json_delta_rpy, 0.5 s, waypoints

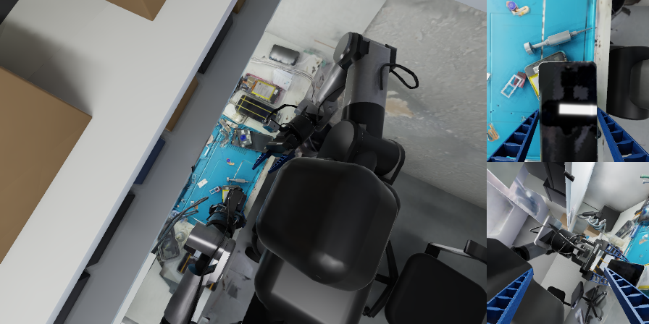R 166 -120 195, 30 94 17, 50 0 -87, 98. L 204 51 45, 2 -35 -94, -100 -7 0, 76. Camera 180 -3 940, 7 -14 -99, -89 -45 0

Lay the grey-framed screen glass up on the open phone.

{"right": {"position": {"x": 0.1, "y": 0.2, "z": 0.1}}, "left": {"position": {"x": -0.7, "y": 0.0, "z": -6.3}, "rotation": {"roll": -0.1, "pitch": 0.1, "yaw": 0.1}, "grip": 0.65}}
